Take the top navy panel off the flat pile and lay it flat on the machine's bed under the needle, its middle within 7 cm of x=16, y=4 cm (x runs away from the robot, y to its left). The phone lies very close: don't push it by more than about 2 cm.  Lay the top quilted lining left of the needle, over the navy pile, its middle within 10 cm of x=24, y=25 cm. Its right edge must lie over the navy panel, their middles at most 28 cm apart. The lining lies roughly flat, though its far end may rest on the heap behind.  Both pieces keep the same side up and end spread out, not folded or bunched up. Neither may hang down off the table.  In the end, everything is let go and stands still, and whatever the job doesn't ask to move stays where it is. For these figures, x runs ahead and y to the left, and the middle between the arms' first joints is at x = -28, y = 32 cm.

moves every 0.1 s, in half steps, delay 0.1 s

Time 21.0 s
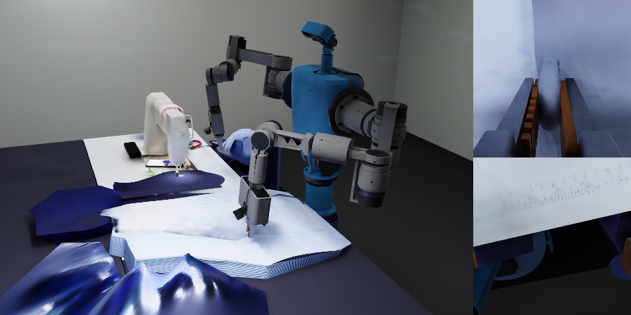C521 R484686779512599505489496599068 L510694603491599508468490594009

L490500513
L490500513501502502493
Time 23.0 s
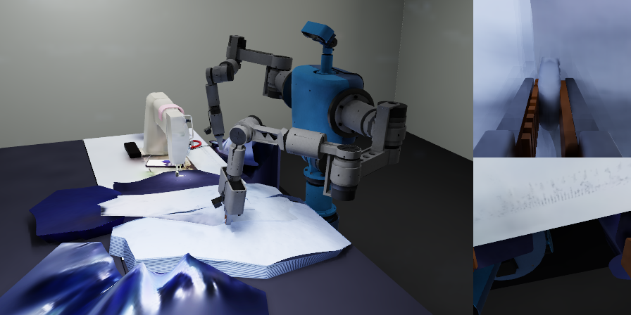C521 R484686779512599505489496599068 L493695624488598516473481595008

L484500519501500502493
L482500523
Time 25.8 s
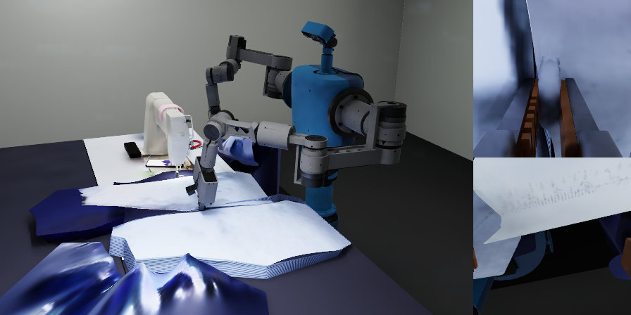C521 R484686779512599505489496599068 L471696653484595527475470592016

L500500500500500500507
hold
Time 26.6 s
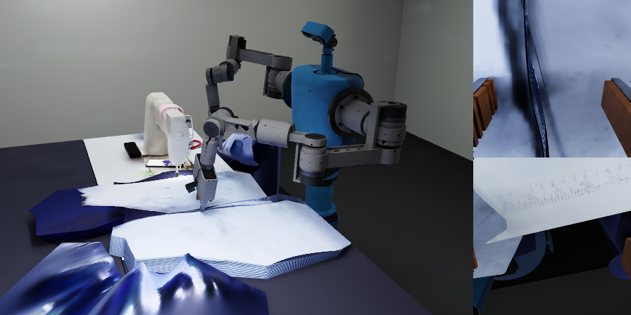C521 R484686779512599505489496599068 L471694653484595527475470592051

L500474497
L502472496
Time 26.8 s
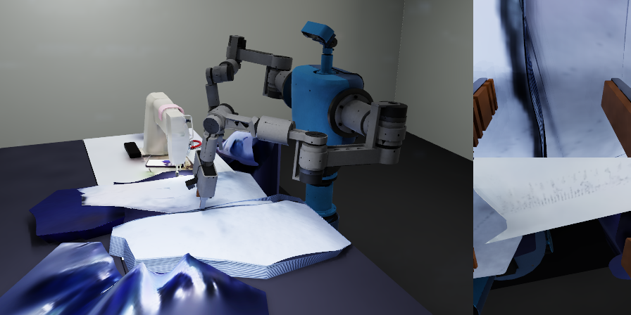C521 R484686779512599505489496599068 L471690653484595527475470592051

L500484497
L500496500
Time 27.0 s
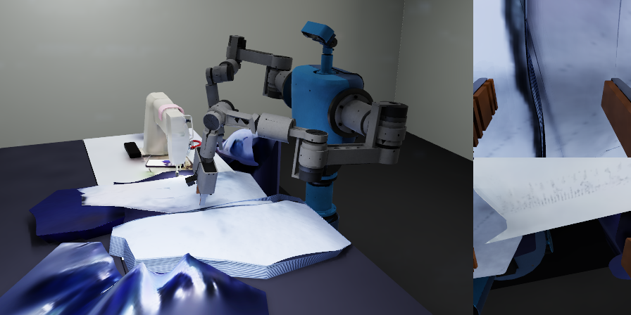C521 R484686779512599505489496599068 L471687652484595527475470592051

hold
hold
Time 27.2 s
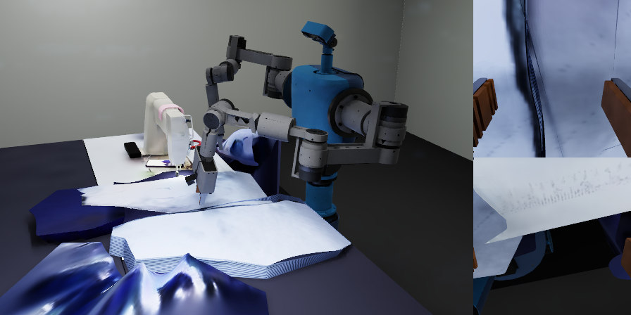C521 R484686779512599505489496599068 L471687652484595527475470592051

hold
L494482499498502504500
L486434501494506515500
L478378504488510524500
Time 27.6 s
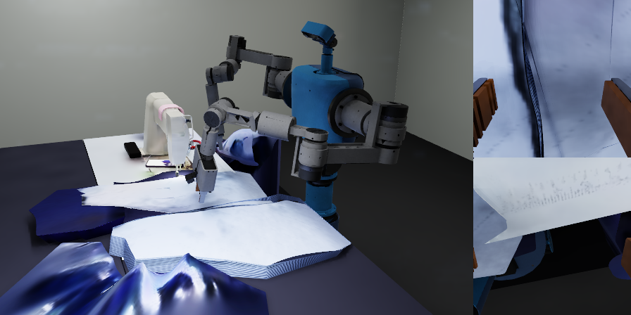C521 R484686779512599505489496599068 L471686652483595527476470592051

L482336506482514533500
L494318509479516538500
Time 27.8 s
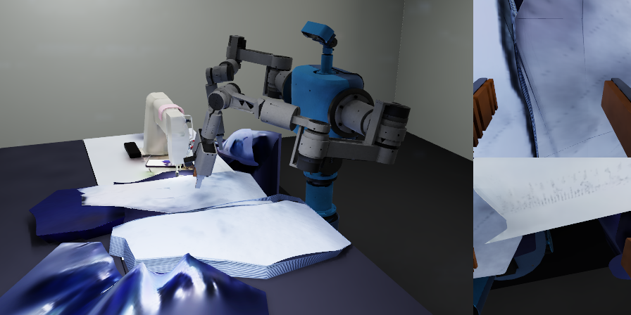C521 R484686779512599505489496599068 L468668653473594522484473595051

L508322511477516539500
L520342513479514535500
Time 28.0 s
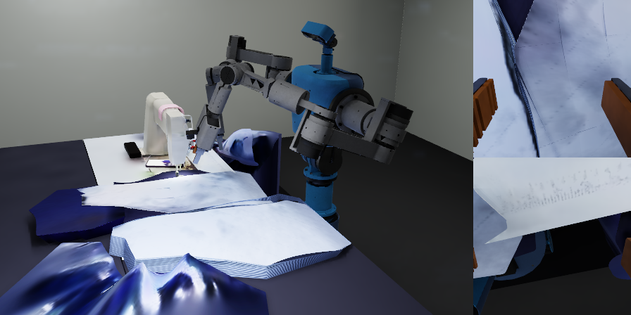C521 R484686779512599505489496599068 L468648655461590516494480598051

L523378511483510528500
L516428505488504517500
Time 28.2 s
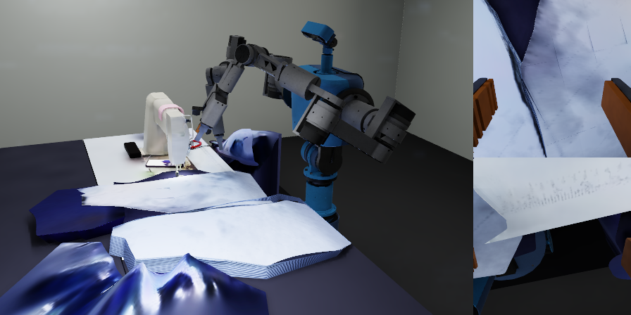C521 R484686779512599505489496599068 L470632656450586512501487599051

L506474501495502506500
hold
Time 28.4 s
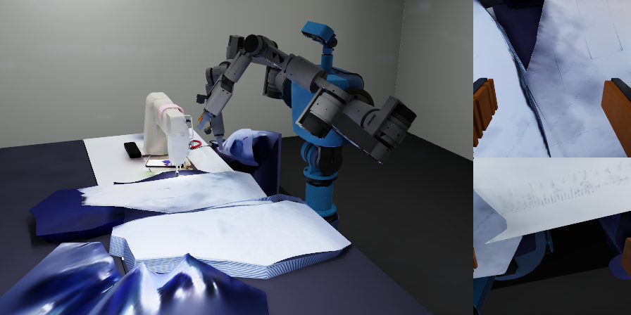C521 R484686779512599505489496599068 L472626657446584510502490599051

hold
hold
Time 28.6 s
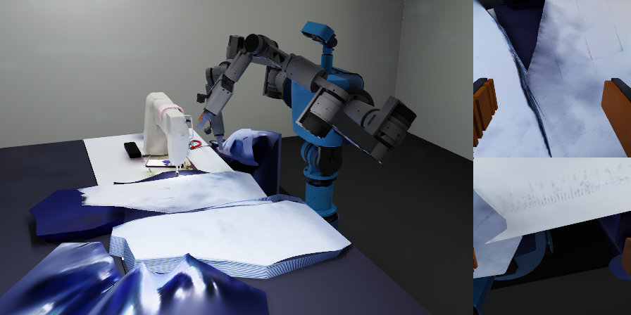C521 R484686779512599505489496599068 L472626656446584509503490600051

hold
hold
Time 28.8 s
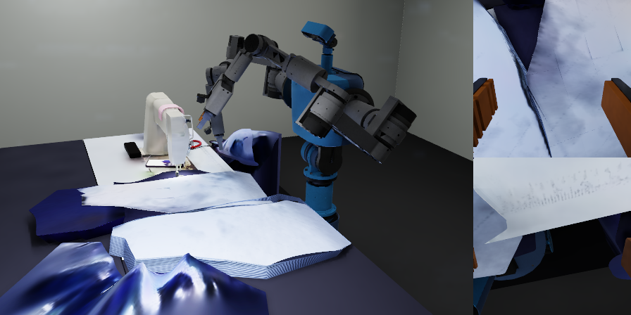C521 R484686779512599505489496599068 L472626656446584509503491600051

hold
hold
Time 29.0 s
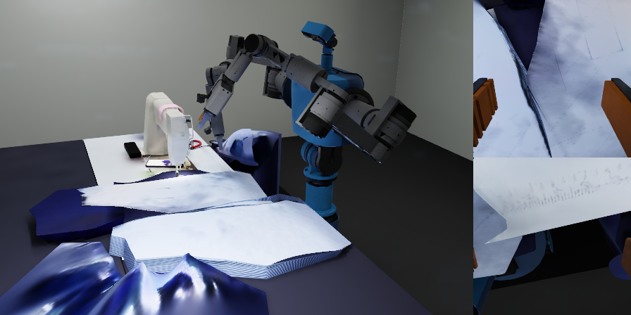C521 R484686779512599505489496599068 L472626656446584509503491600051

hold
hold
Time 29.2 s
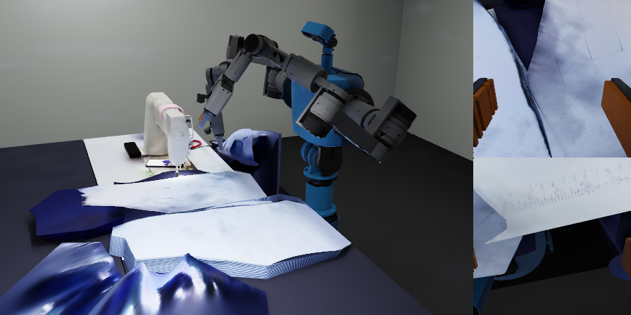C521 R484686779512599505489496599068 L472626656446584509503491600051

hold
hold
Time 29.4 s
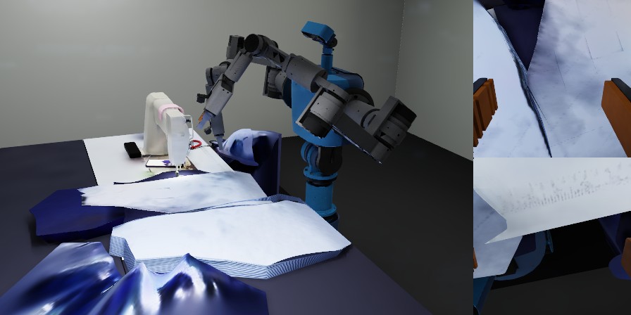C521 R484686779512599505489496599068 L472626656446584509503491600051

hold
hold
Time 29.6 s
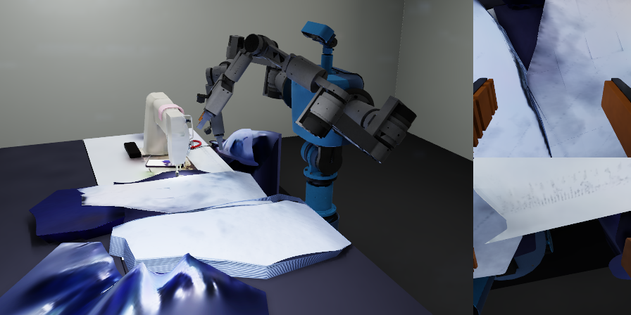C521 R484686779512599505489496599068 L472626656446584509503491600051

done
